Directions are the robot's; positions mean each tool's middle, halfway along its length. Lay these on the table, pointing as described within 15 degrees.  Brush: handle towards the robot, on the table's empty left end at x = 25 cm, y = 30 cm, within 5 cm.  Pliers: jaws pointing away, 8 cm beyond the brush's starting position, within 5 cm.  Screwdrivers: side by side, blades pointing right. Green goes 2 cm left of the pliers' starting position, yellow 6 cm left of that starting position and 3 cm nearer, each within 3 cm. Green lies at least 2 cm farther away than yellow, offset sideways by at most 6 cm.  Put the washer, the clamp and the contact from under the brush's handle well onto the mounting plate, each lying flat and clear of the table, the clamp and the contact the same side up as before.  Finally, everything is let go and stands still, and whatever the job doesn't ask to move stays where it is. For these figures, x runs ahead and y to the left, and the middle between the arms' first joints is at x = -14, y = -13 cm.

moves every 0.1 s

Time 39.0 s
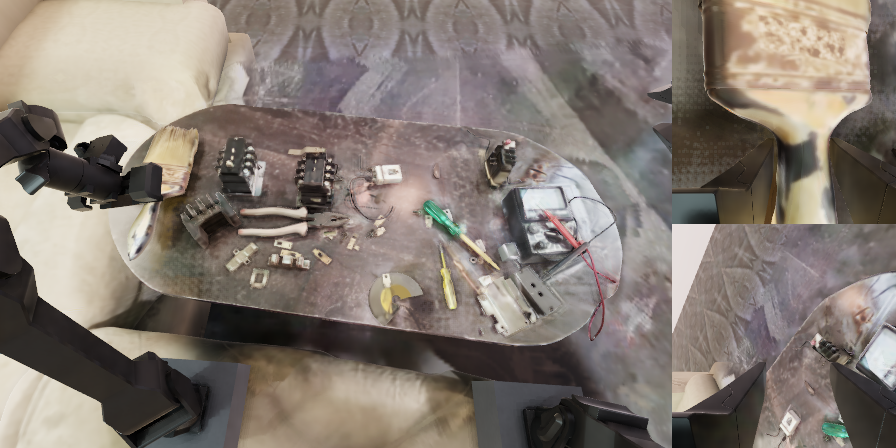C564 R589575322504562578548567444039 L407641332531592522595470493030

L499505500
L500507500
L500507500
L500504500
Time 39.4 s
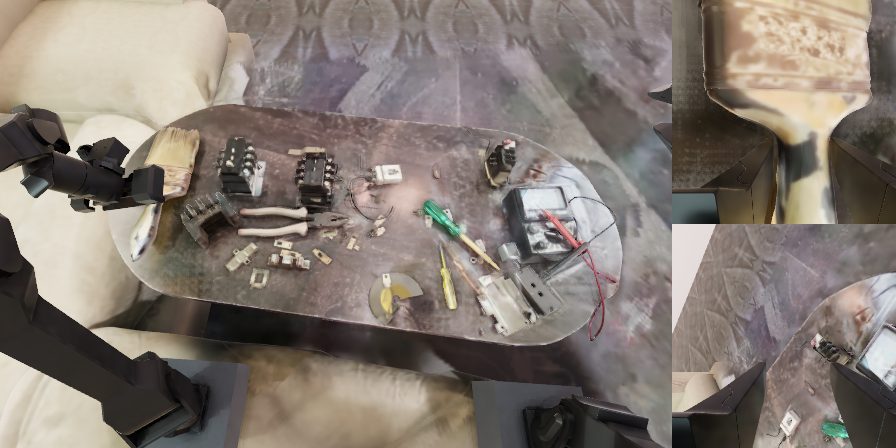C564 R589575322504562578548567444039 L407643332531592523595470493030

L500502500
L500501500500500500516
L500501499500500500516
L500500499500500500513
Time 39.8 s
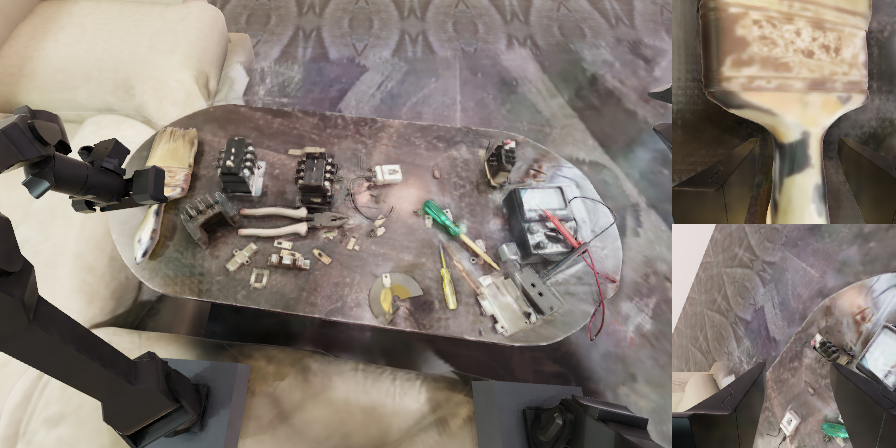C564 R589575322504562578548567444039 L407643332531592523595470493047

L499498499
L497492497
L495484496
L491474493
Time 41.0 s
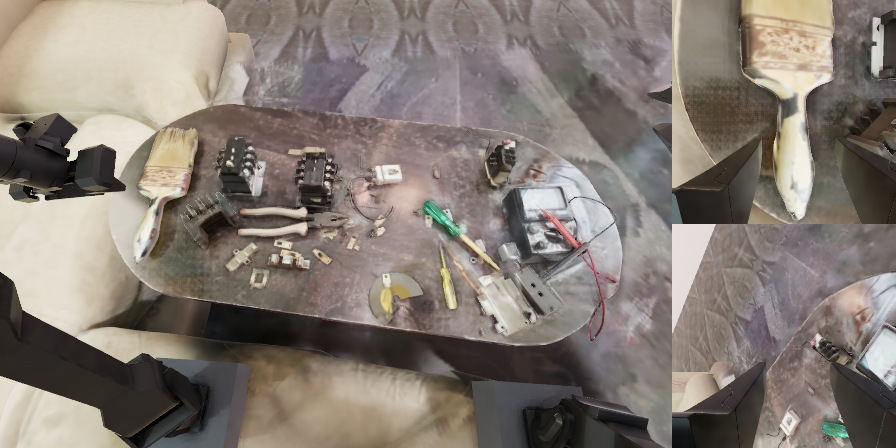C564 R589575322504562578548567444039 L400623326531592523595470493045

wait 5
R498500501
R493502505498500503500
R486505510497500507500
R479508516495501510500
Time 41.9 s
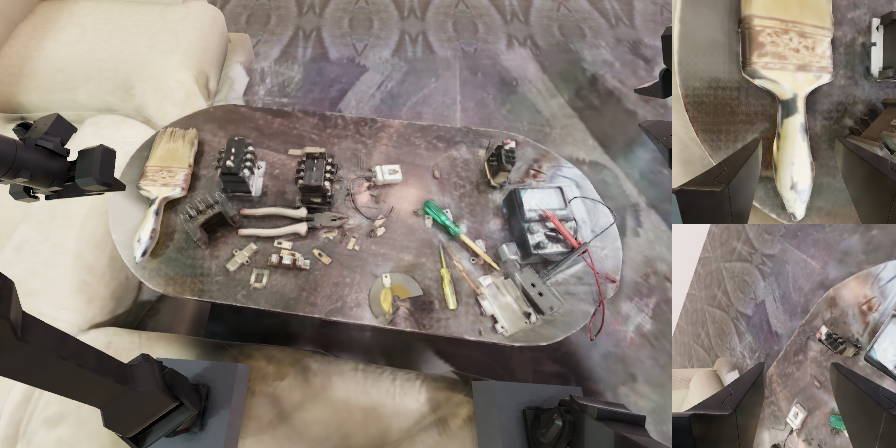C564 R585576325501565576544568442039 L400623326531592523595470493045

R471511520493501511500
R463513522490501513500
R456517522488502514500
R449520521487503514500
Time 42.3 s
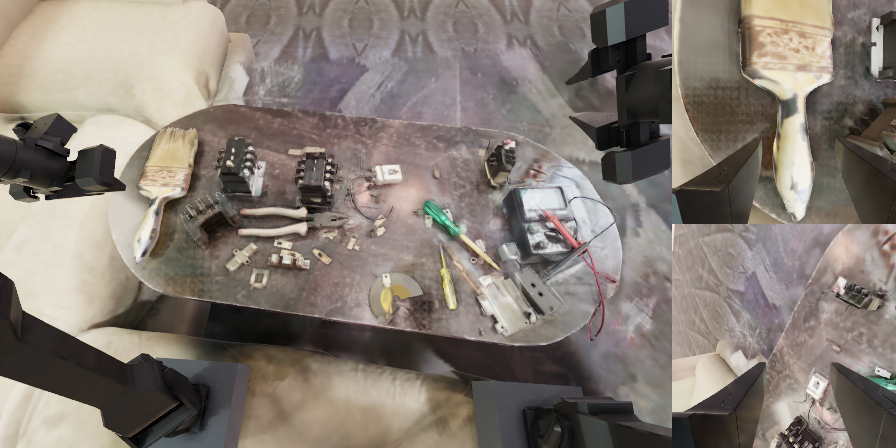C564 R569581334490574567530566431039 L400623326531592523595470493045

R442523520486504513500
R437526516484504512500
R432529511484505510500
R429532505483506509500
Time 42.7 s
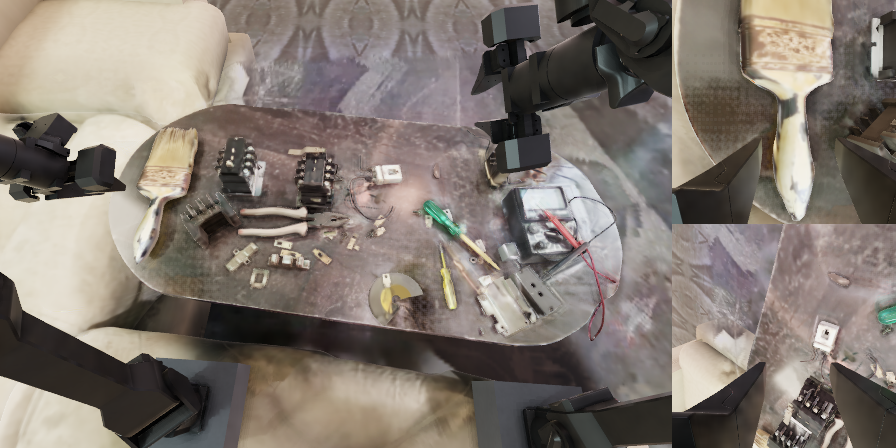C564 R546590339482583553518555419039 L400623326531592523595470493045

R429534500484507507500
R430536493484506505500
R432536488485506503500
R436535483486507501500
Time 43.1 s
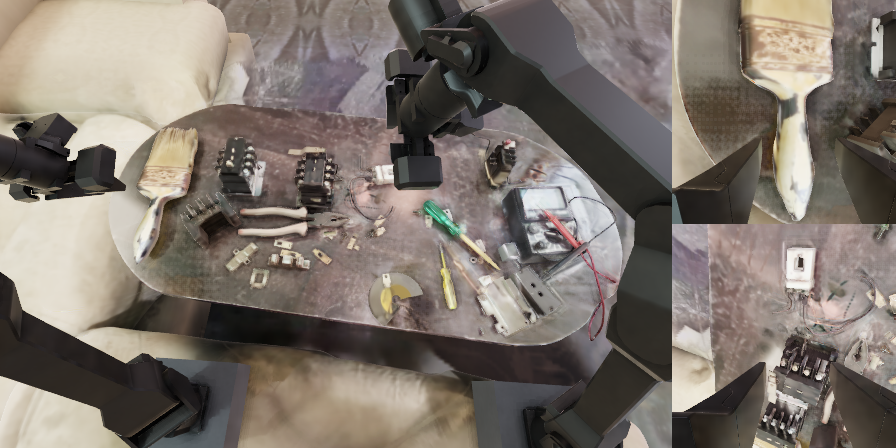C564 R514606336481592534505535407039 L400623326531592523595470493045

R442533480488507499500
R449531478490506499500
R458527478492505498500
R467523481494504498500
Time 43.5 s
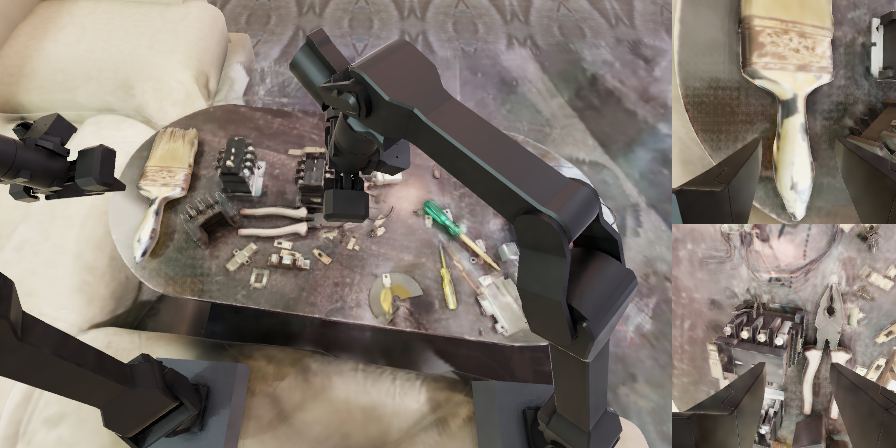C564 R494618327486596523499523403039 L400623326531592523595470493045

R477517486495503498500
R486510491497502499500
R495504496
hold
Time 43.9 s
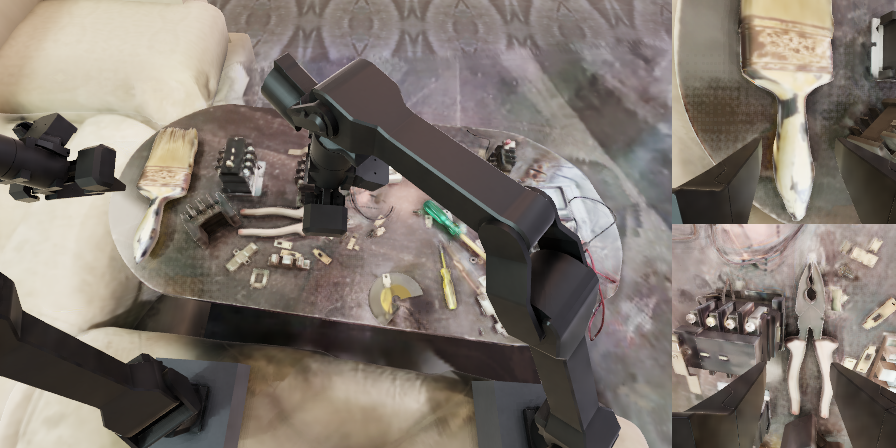C564 R489622324488597520497520402039 L400623326531592523595470493045

hold
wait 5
R502505500499501500500
R503512500498501500500
R503511500
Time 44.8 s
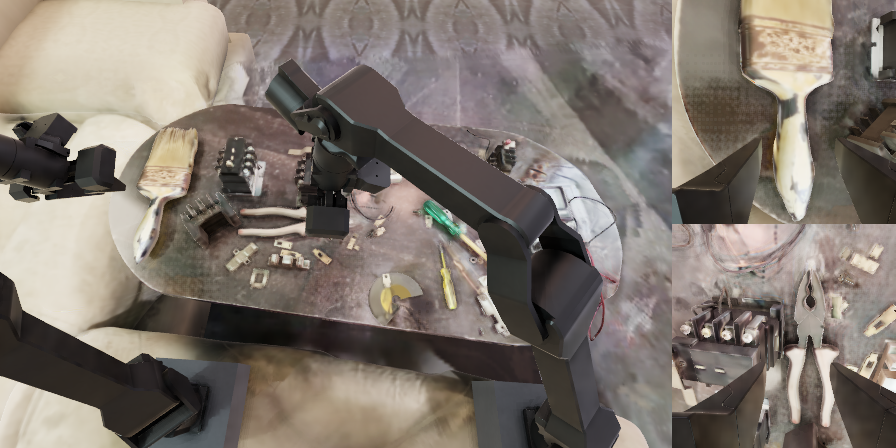C564 R491625324489598519496519402039 L400623326531592523595470493045

R503511500498501501500
R503511500498501501500
R503512500497501500500
R502507500
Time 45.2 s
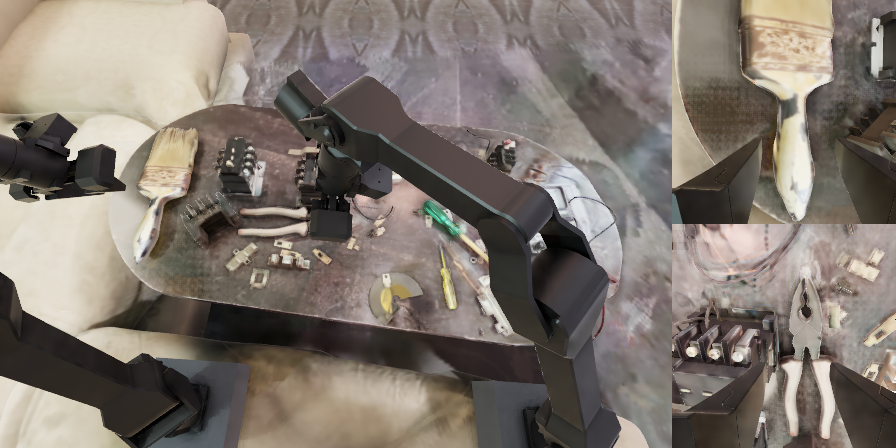C564 R492629324488598516494516401039 L400623326531592523595470493045

R502507500
R502509500499501500500
R502510500
R503508500498501500500
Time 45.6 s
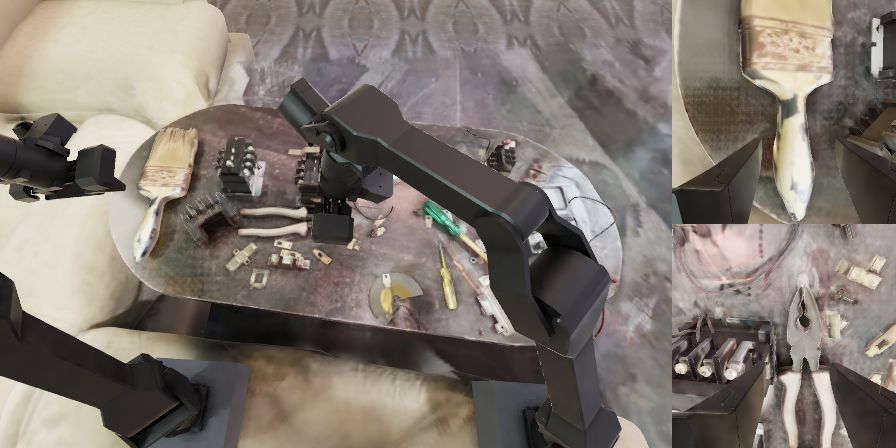C564 R493632324489598515493514401039 L400623326531592523595470493045

R502505500
R501505500
R501506499499500500500
R501507499
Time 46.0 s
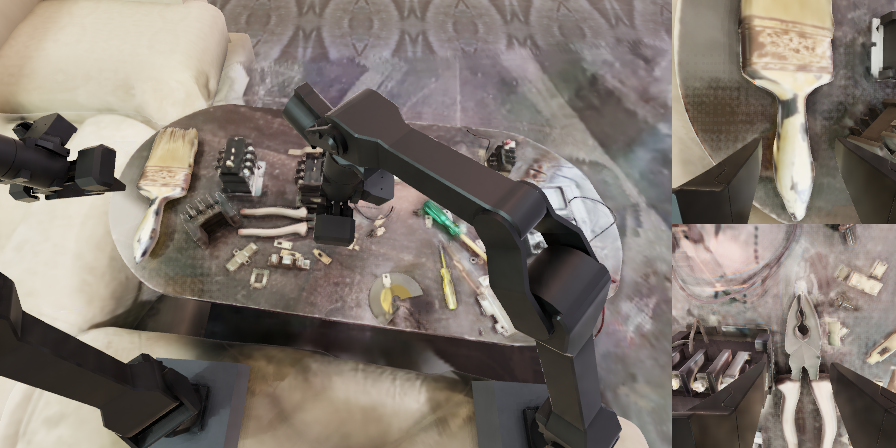C564 R494634324489598513493513401039 L400623326531592523595470493045

R502505500499501500500
R501505500
R501504501
R501505500499500501500
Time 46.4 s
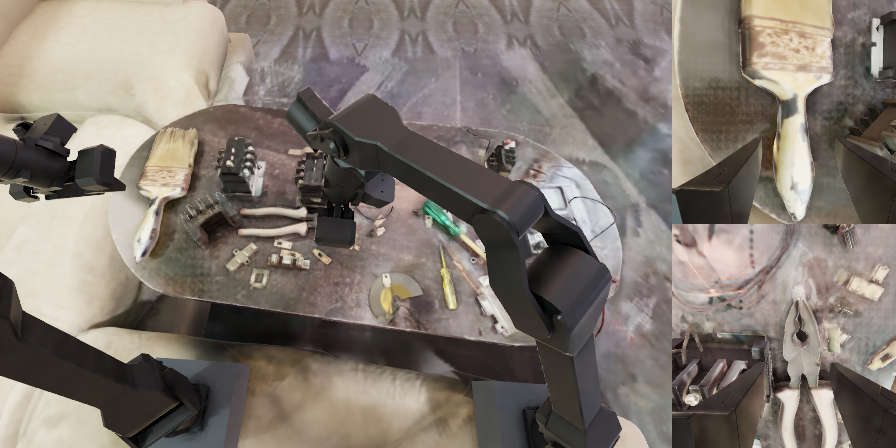C564 R494636324489599513492512401039 L400623326531592523595470493045

R501504499
R501504500499500500500
R501503500
R501504500499501500500
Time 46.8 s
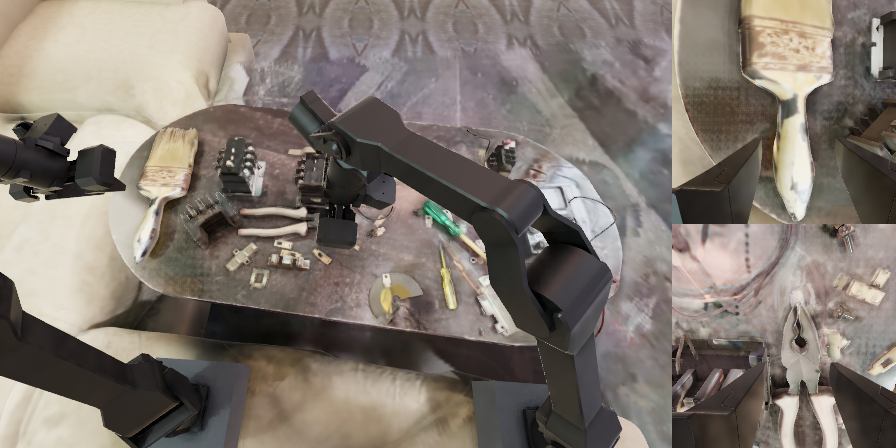C564 R495638323489599511491510401039 L400623326531592523595470493045

R501505500
R501504500
R501505500
R501504499499500500500
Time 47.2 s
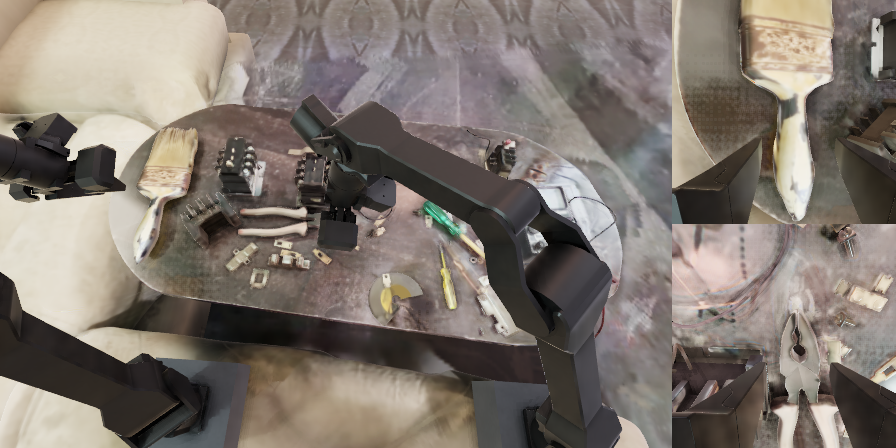C564 R495640323489599511491510401039 L400623326531592523595470493045

hold
hold
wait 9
R499503501
R499506501
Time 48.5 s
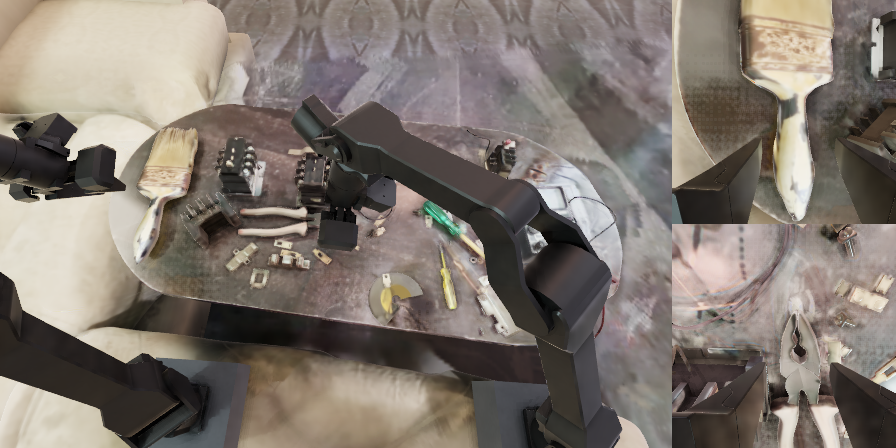C564 R495640324489599510491509401039 L400623326531592523595470493045

R498508500
R499507501
R500507501
R499505500
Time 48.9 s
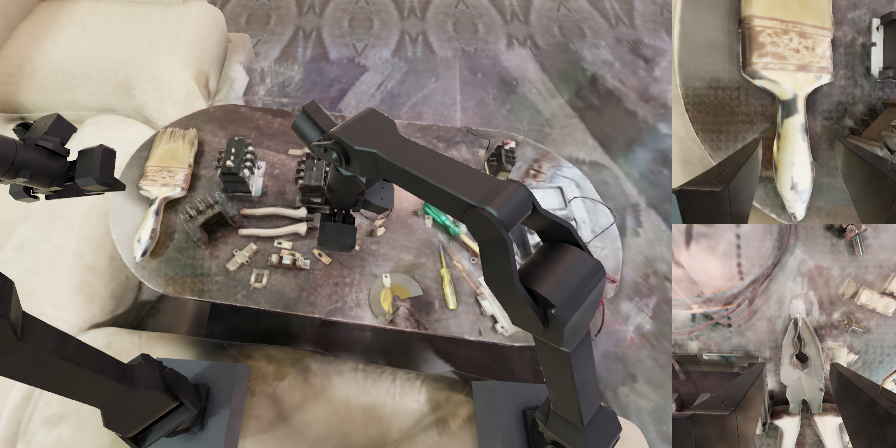C564 R495643324489599510491509401039 L400623326531592523595470493045

R499505500
R500505500
R500505500
R499506500
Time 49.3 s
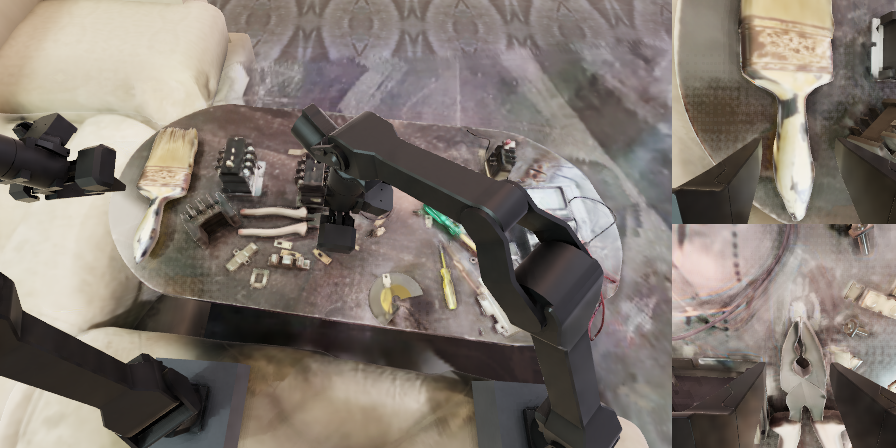C564 R495645324489599510491509401039 L400623326531592523595470493045

R499504500
R499504499
R500504500
R500505500
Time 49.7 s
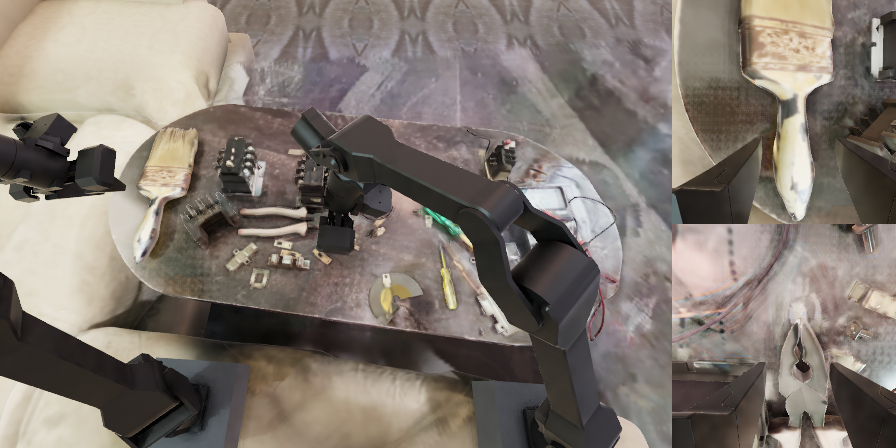C564 R494646324489599510491509401039 L400623326531592523595470493045

R499505500
R499505500
R499503500
R500503499
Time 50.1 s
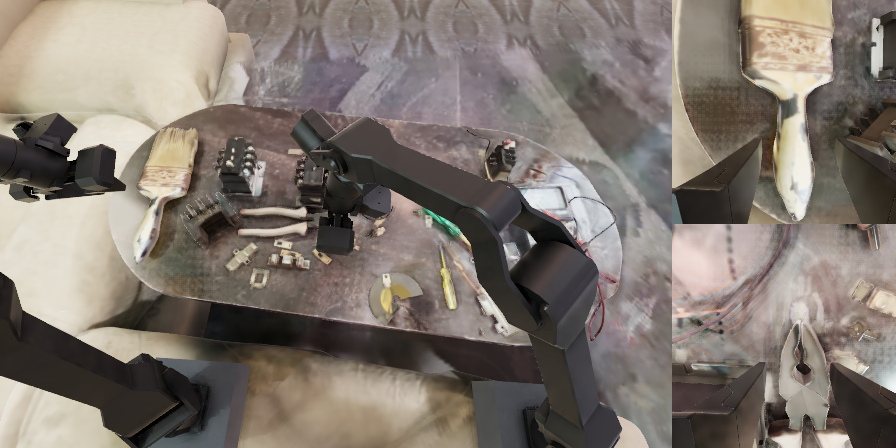C564 R494647324488599511491510401039 L400623326531592523595470493045

R501503499499500500462
R500503500499500500462
R501503499499500499473
R500503499499500499474
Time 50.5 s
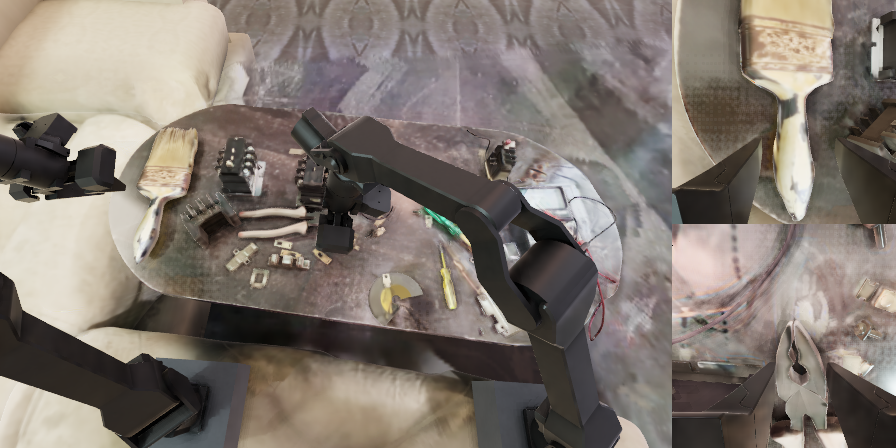C564 R494647325488599511490510401027 L400623326531592523595470493045

R500503498499500500474
R500503498499500500474
R501503498
R501503498
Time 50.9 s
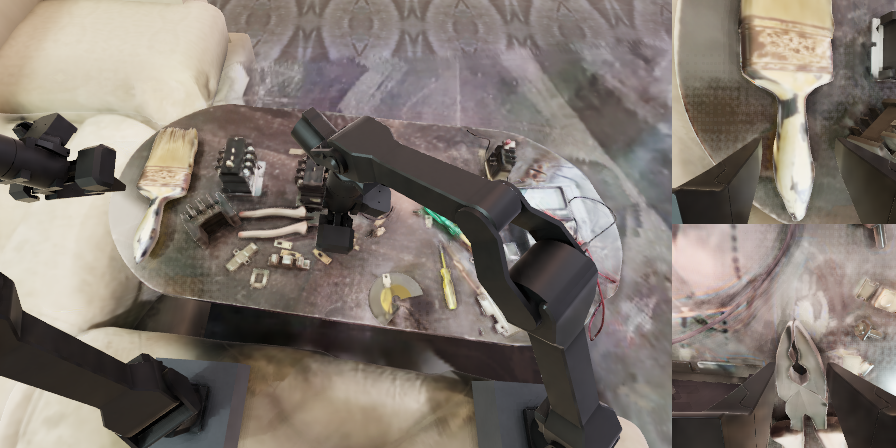C564 R494647325488599511490510401027 L400623326531592523595470493045

R501503499
R500503498
R500501498
R501498500
R504499499
R506500499
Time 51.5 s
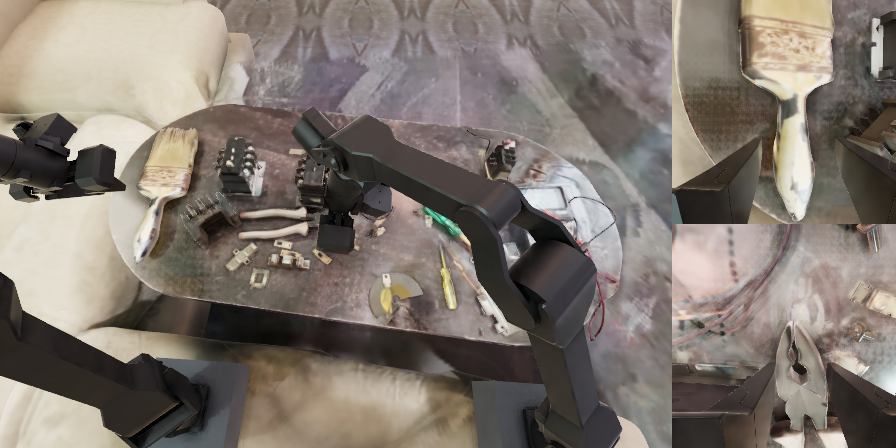C564 R495647324488599510490509401027 L400623326531592523595470493045

R507501499
R506500500
R505499500
R505499500
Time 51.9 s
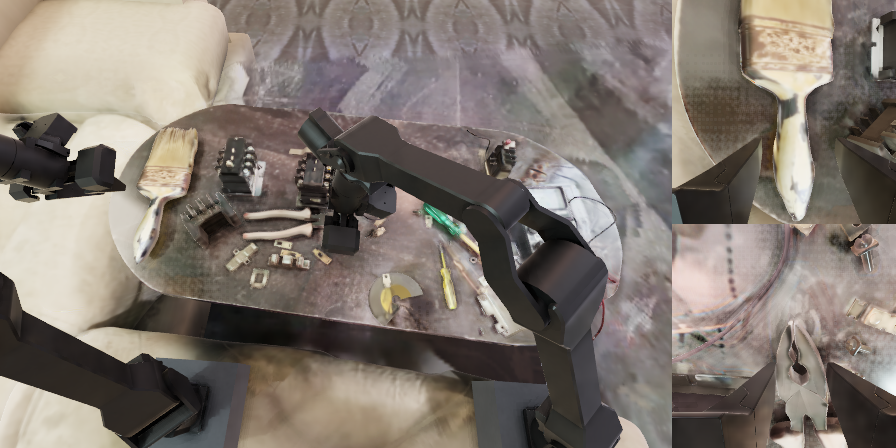C564 R497647324488599509490508401027 L400623326531592523595470493045

R505500499
R505500499
R504499500
R504499500
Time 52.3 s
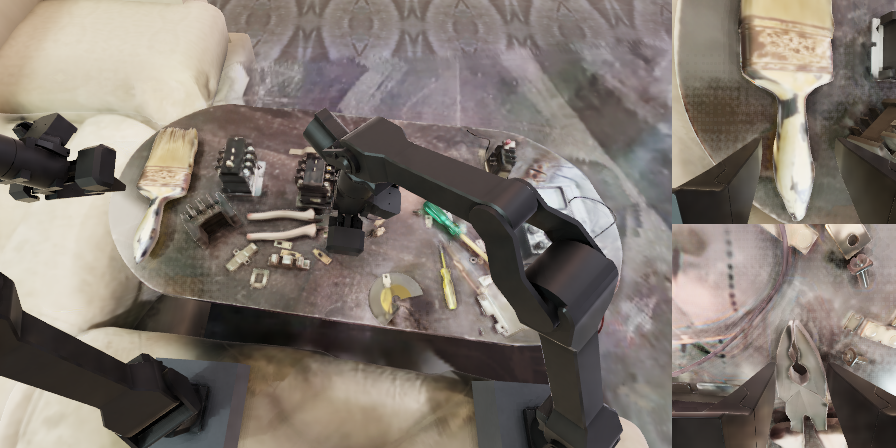C564 R498647324488599509490508401027 L400623326531592523595470493045

R504498500
R505499500
R505500500
R505499500
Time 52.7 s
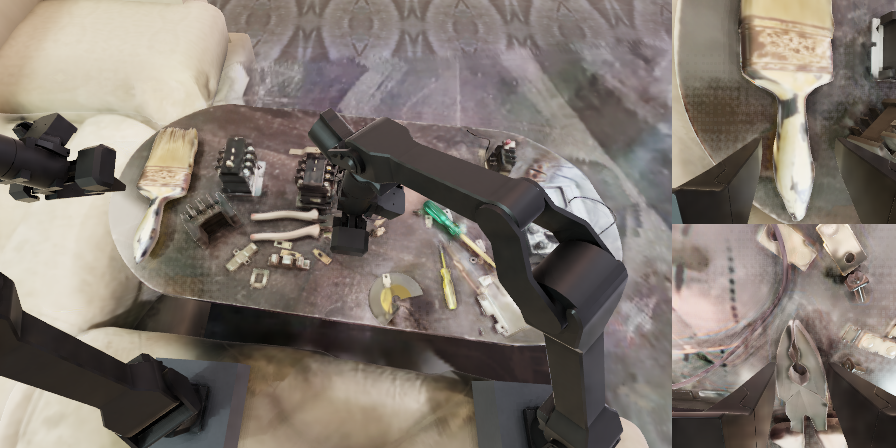C564 R500647323488599509490508401027 L400623326531592523595470493045

R505498500
R503499500
hold
hold
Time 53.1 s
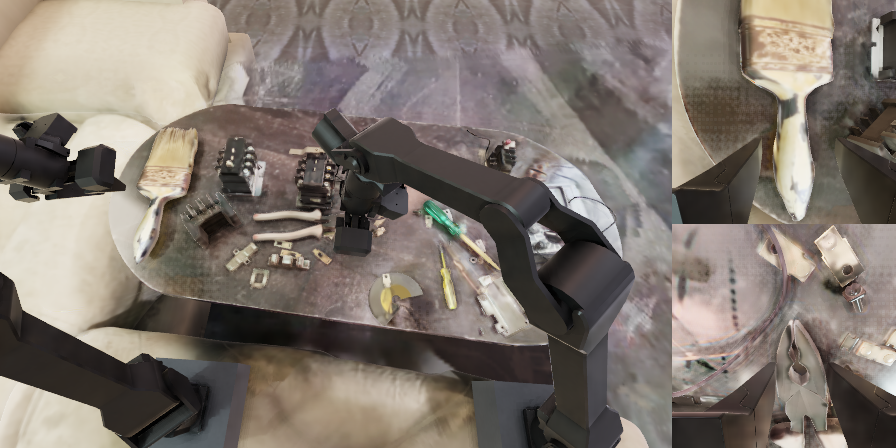C564 R501647323489599509490508401027 L400623326531592523595470493045

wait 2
R500499501501500500514
R500499501501500500514
R500499500500499500514
hold
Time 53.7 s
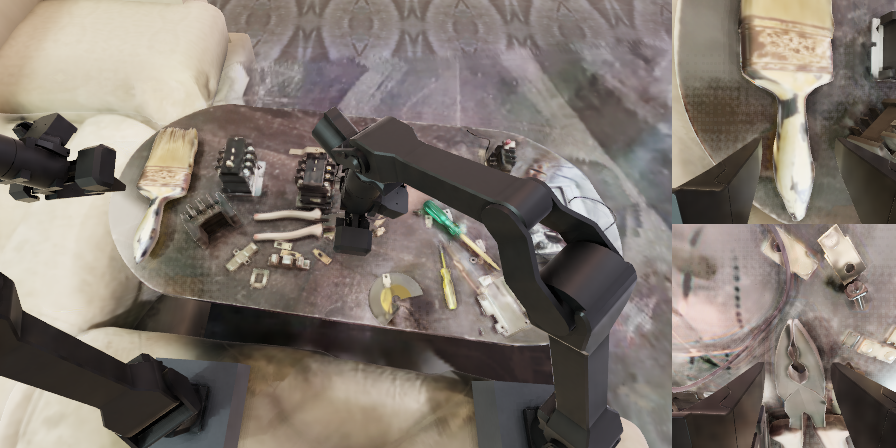C564 R501646323488599510491509401040 L400623326531592523595470493045

hold
hold
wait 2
R498500500
R496500500500499498500
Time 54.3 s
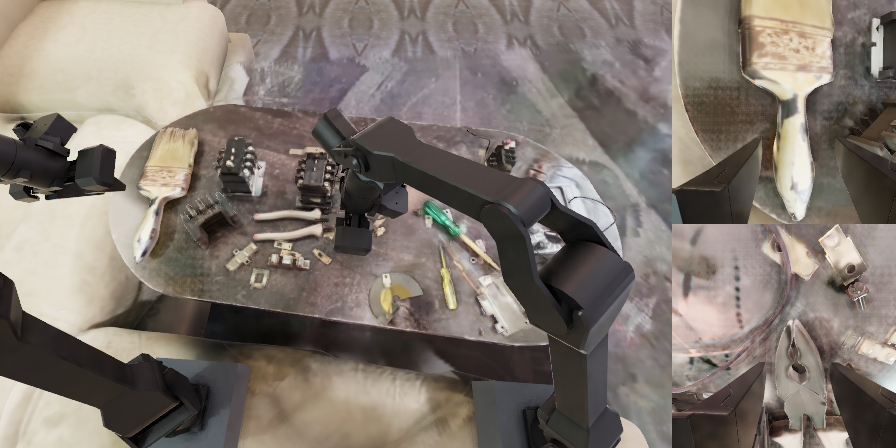C564 R501647324489599509491508401039 L400623326531592523595470493045

R495501499500498497500
R496500499
R496500499
R496500500500499498500
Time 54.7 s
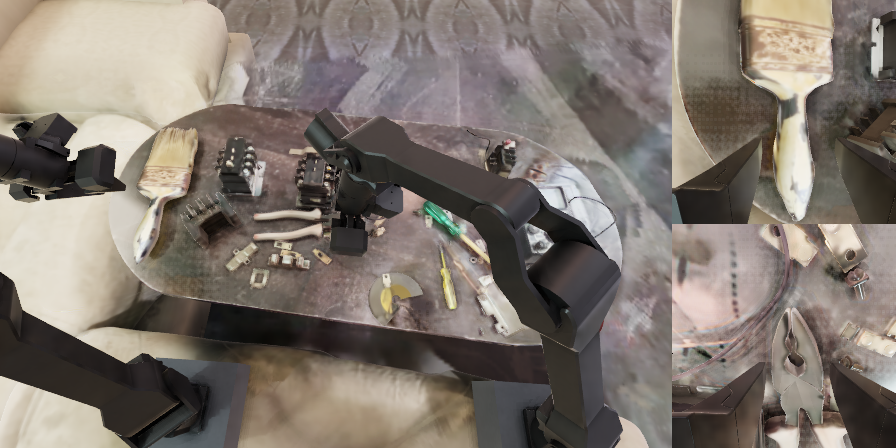C564 R499647323491599509493508401039 L400623326531592523595470493045

R496499500
R495499499500498498500
R495500499
R497502500500498498500
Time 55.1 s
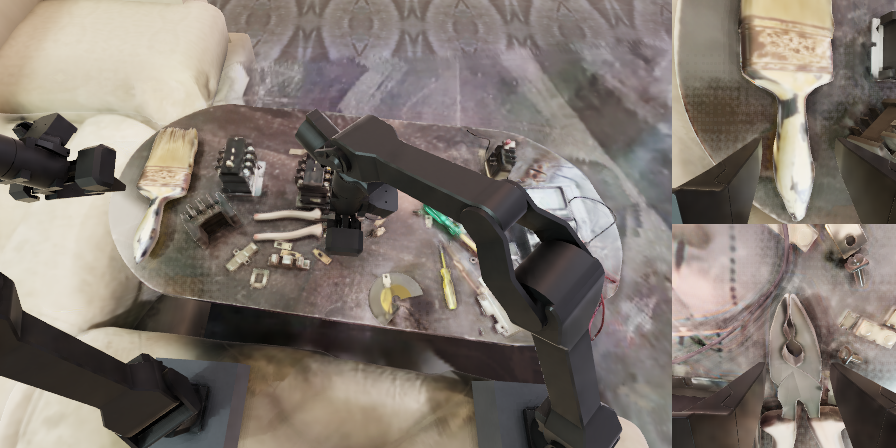C564 R498647323493599509495508400039 L400623326531592523595470493045

R497503500
R497503500
R497502500
hold
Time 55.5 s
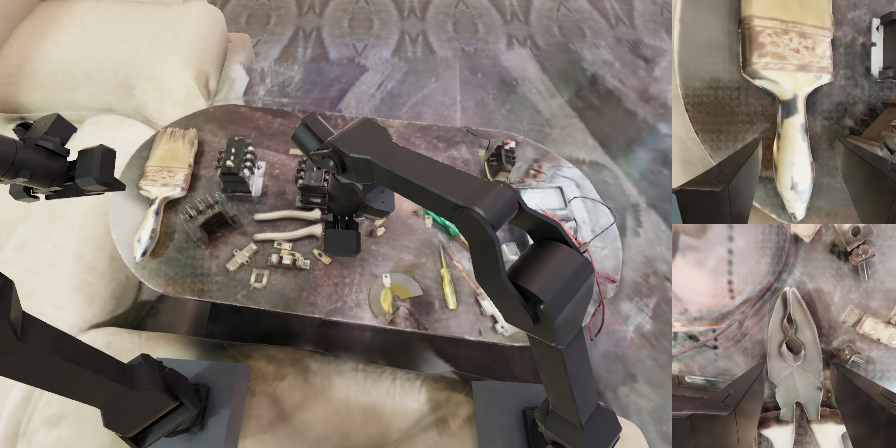C564 R497648323494599509497508400039 L400623326531592523595470493045

hold
hold
hold
R500500500500500499461
R500500499500500499461
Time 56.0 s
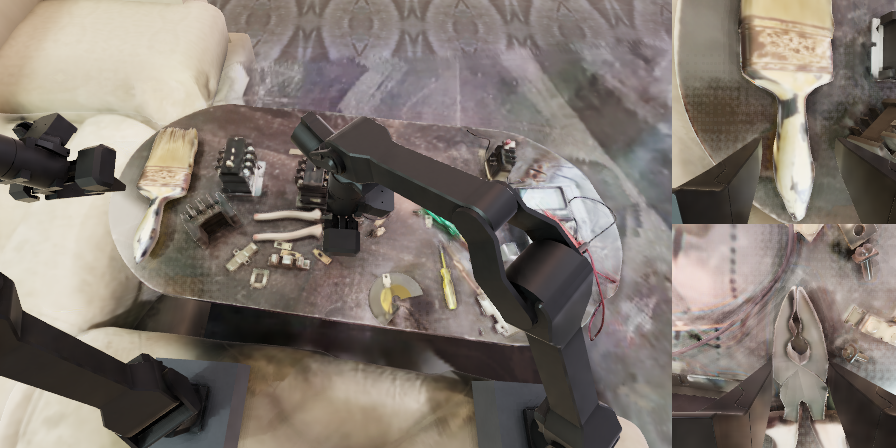C564 R497648323494599509497509400029 L400623326531592523595470493045

R500500500500500500471
R500501499500499500472
R501501499500500500472
hold
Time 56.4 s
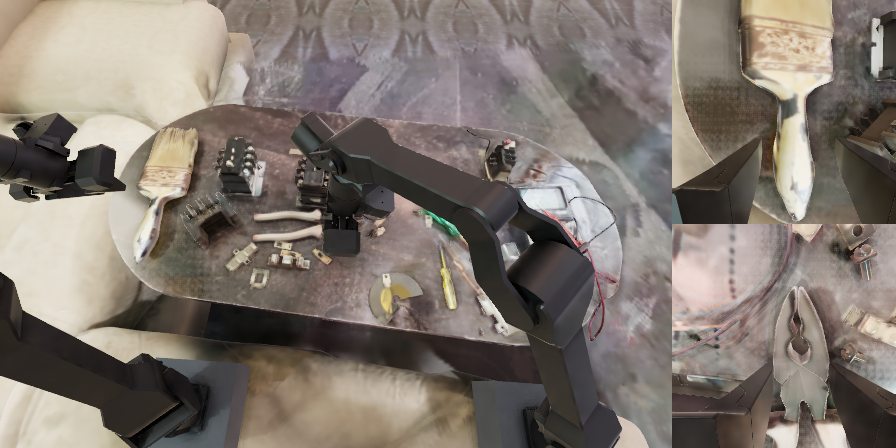C564 R497648323494599509497509400029 L400623326531592523595470493045

hold
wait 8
R503492497
R506483494
R511476497501497500490
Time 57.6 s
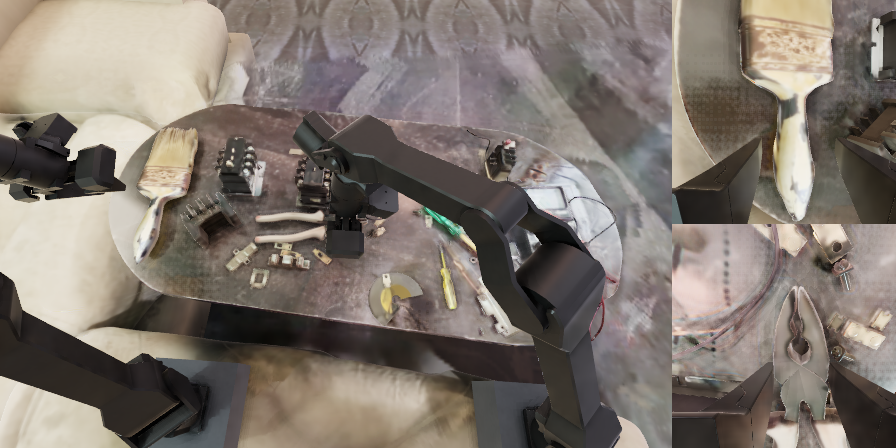C564 R499645321495600508497508400029 L400623326531592523595470493045

R514474500502494499490
R521474510504488499490
R526474516506484499490
R529473522507481500490
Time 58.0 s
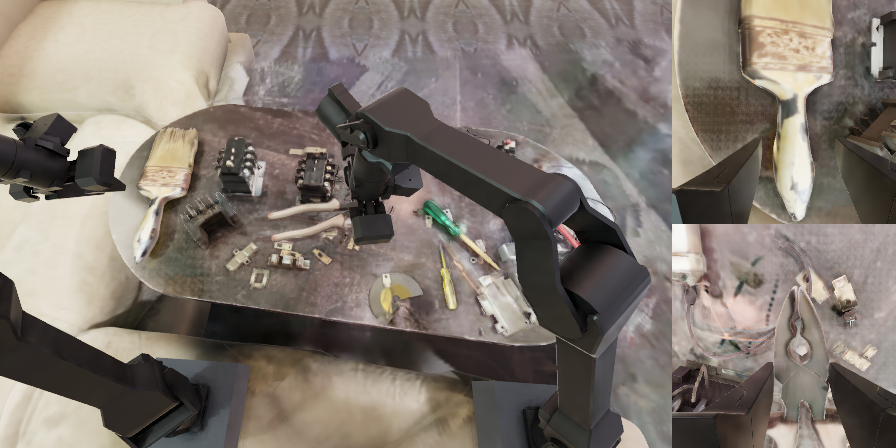C564 R508635325495599512515513402029 L400623326531592523595470493045

R529473521507480499490
R529473520507480499490
R529473520507480499490
R529473520507481500490
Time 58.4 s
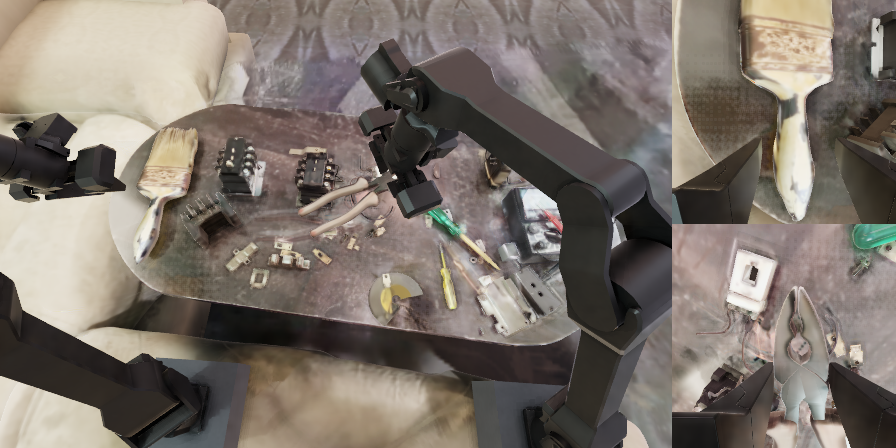C564 R519627332492598517538519410029 L400623326531592523595470493045

R530473520507481499490
R530473520508480499490
R530473520507480499490
R521479515505485500490
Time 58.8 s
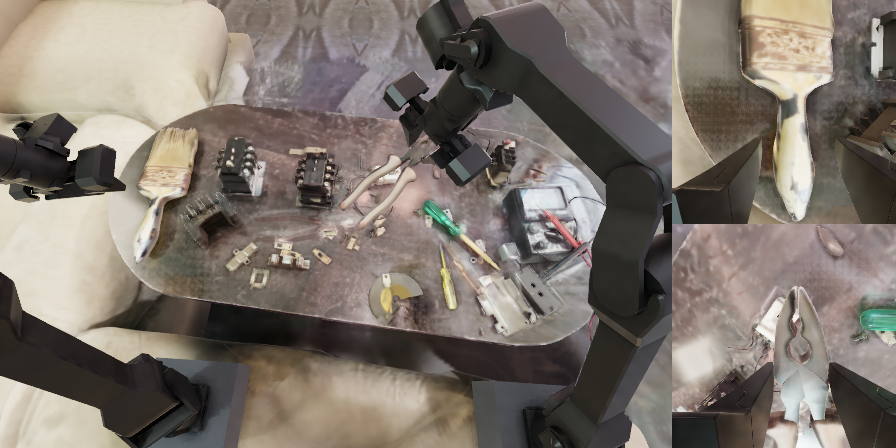C564 R533616340487596523563526427029 L400623326531592523595470493045

R514487510504491500490
R509491508503493500490
R510491508503493500490
R511490508503493500490
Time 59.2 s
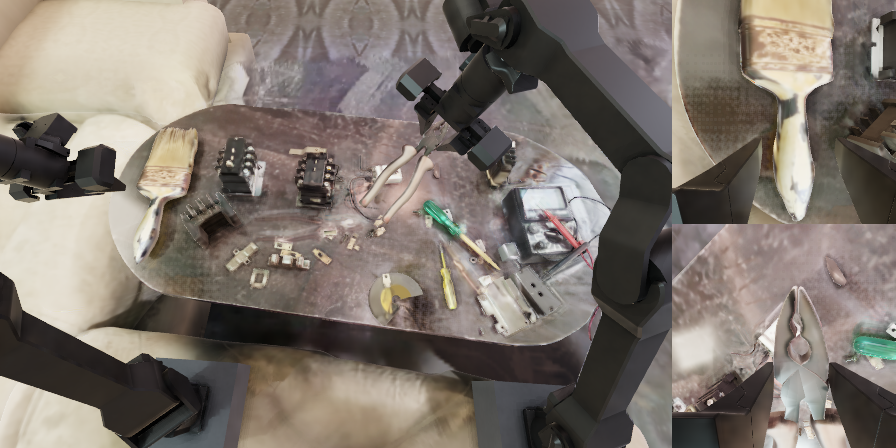C564 R538613344484596524571528435029 L400623326531592523595470493045

R508492506503494500490
R509495506502493498490
R511497508502492496490
R512498509503490494490
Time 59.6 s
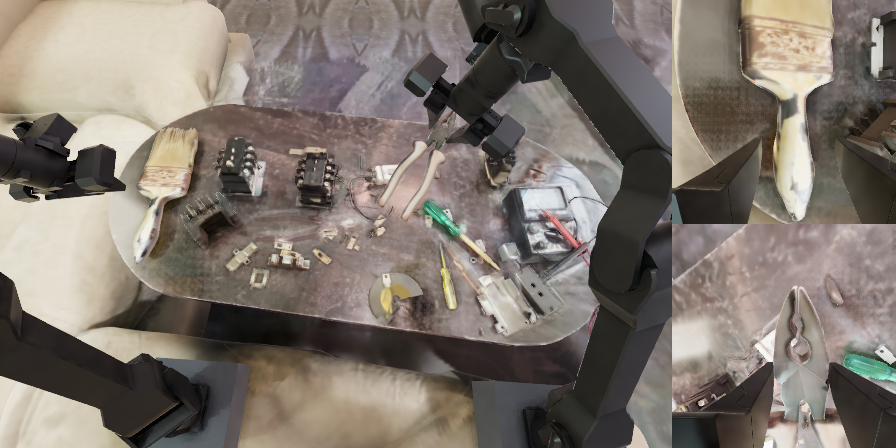C564 R542612346485596524578527444029 L400623326531592523595470493045

R510498507503492495490
R510500507503493495490
R510501508502492494490
R512503508502491493490
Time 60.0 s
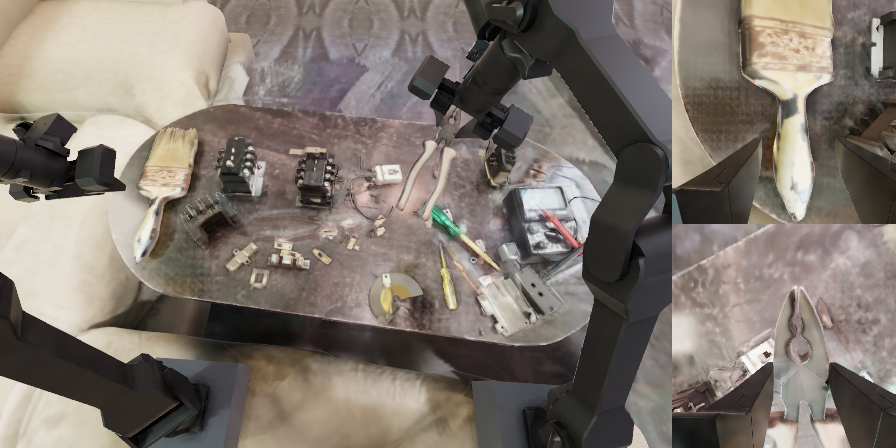C564 R546614349489596525586521454029 L400623326531592523595470493045

R511501507502492494490
R510503507502493495490
R510503508503492494490
R511504508502491493490
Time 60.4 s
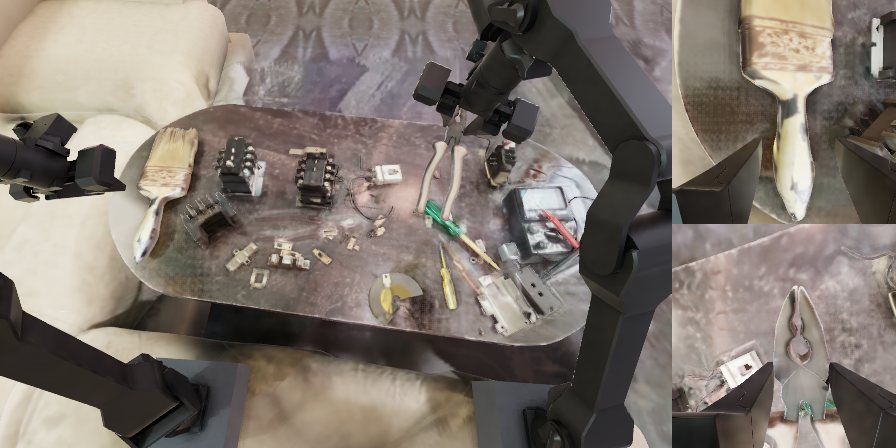C564 R551616351494596526592515465029 L400623326531592523595470493045

R510503507502492494490
R510502507502493495490
R511503508502492494490
R511504509503491493490
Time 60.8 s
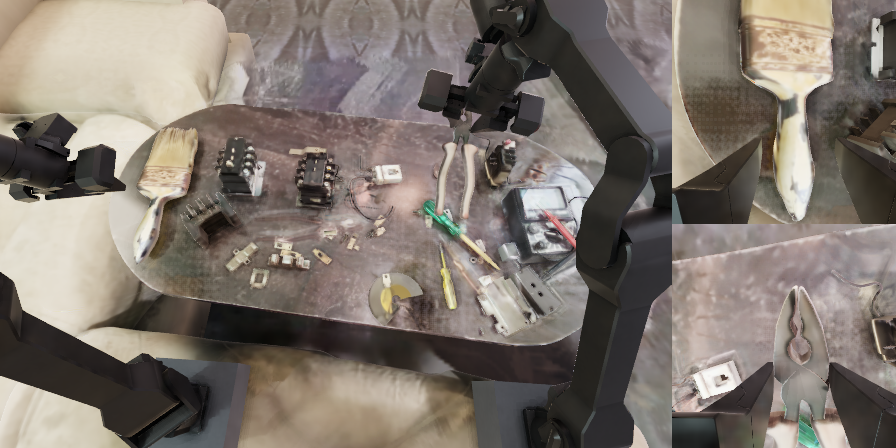C564 R555619354499596527597507476029 L400623326531592523595470493045

R509503507503492494490
R509503507502492495490
R510503508502491494490
R512504509503491493490
